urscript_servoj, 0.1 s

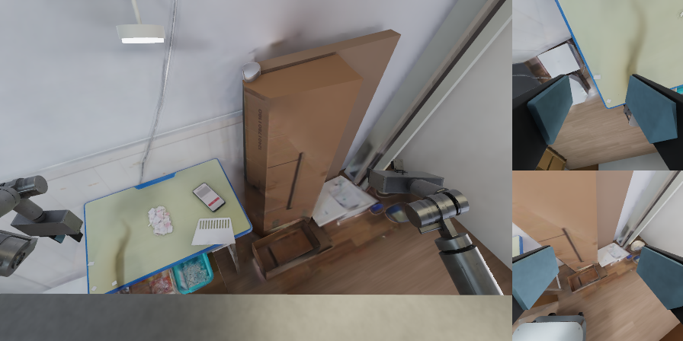R joints 113 -89 72 89 -8 -64 -158, 541 -399 369, 76 0 -65, -2 -100 -2, 82. L joints -126 -67 111 -20 -38 57 15, 412 654 168, -1 0 -100, 6 -100 0, 53. Torso joints 241. Base. Camera 73 0 981, 62 0 -79, 0 -100 0
servoj([1.9765, -1.5511, 1.2524, 1.5501, -0.1367, -1.1133, -2.7598]) # right
rq_move(0) # right
servoj([-2.1957, -1.1608, 1.9410, -0.3445, -0.6633, 0.9916, 0.2625]) # left
rq_move(90) # left
set_torso([0.241])
set_base([0.000, 0.000, 0.0000])

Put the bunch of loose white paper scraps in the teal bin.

servoj([1.9895, -1.5481, 1.2498, 1.5746, -0.1290, -1.1479, -2.7623]) # right
servoj([-2.1869, -1.1580, 1.9175, -0.3634, -0.6441, 0.9988, 0.2569]) # left
rq_move(115) # left
set_torso([0.229])
set_base([0.000, 0.000, 0.0004])
